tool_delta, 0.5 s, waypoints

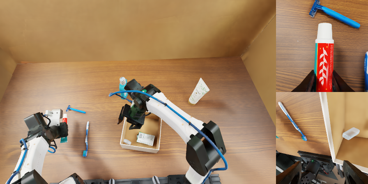R -52 698 220, -47 85 -24, 87 40 -30, 57. L -369 781 232, -2 86 51, 99 -6 14, 22. Camera 854, 1 87 49, 100 -1 0

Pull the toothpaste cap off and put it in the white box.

R508446518523478506501 L504591463444526569487
